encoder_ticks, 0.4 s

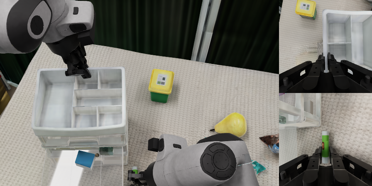R joints -41 48 58 -147 -117 169 63, 289 68 29, 7 49 -87, 22 -86 -46, 14. L joints -53 -22 57 -141 5 132 29, 466 244 237, 7 -24 -97, -97 -25 -1, 5. Camera 10 -2 869, 55 13 -82, 22 -97 0
1584,2594,2705,371,720,3969,2765,14,1447,1802,2694,439,2105,3555,2381,5

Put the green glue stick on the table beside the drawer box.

1583,2594,2707,371,720,3970,2765,28,1447,1800,2693,437,2105,3554,2379,0
